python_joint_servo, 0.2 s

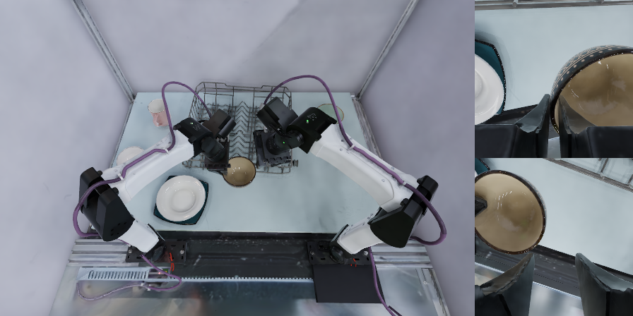R joints 45 89 92 -68 2 33, 228 -57 236, 33 28 -90, 24 -95 -21, 41. L joints -41 91 80 -60 -1 -37, 235 75 172, 26 -20 -94, -9 -98 18, 6. Camera -119 12 855, 51 2 -86, 1 -100 -2
right.servo_j([0.786, 1.558, 1.609, -1.181, 0.028, 0.578])
right.gripper.move(0.041)
left.servo_j([-0.721, 1.589, 1.402, -1.054, -0.026, -0.645])
left.gripper.move(0.006)

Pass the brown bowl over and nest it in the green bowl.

right.servo_j([0.769, 1.583, 1.643, -1.212, 0.006, 0.608])
right.gripper.move(0.042)
left.servo_j([-0.747, 1.609, 1.471, -1.059, -0.009, -0.620])
left.gripper.move(0.000)
